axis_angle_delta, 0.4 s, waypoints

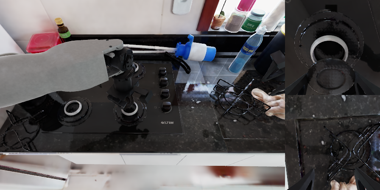R 467 -374 170, 2 34 -94, 100 -6 0, 59. L 467 126 83, 0 1 -100, -88 48 1, 66. Base. Head 0 54. Camera 160 59 542, 59 0 -81, 0 -100 0

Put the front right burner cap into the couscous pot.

right position: 0.0 0.0 0.0; rotation: -0.01 -1.00 0.03 0.1; gripper: 6.0
left position: 1.4 11.3 7.7; rotation: -0.53 0.66 0.53 2.3; gripper: 2.5
base: 0.0 0.0 0.0
